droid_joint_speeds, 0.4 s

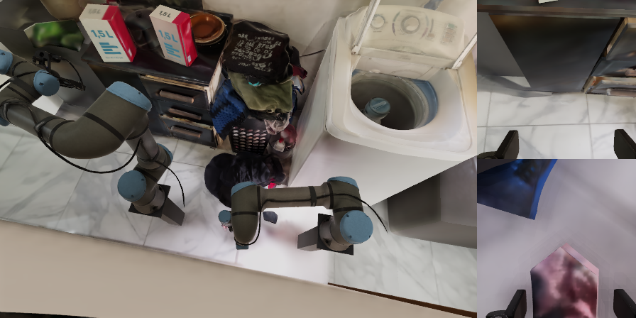R joints 11 -187 -82 -4 88 157, 39 79 14, 5 -7 -100, -82 -57 0, 80. L joints -17 -83 -107 -72 64 72, 374 826 866, 48 -1 -88, -2 -100 1, 88. Camera -210 -33 1681, 41 8 -91, 18 -98 0

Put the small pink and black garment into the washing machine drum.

[0.00, 0.00, 0.00, 0.00, 0.00, 0.00, 0.54, 0.00, 0.00, 0.00, 0.00, 0.00, 0.00, 0.00]
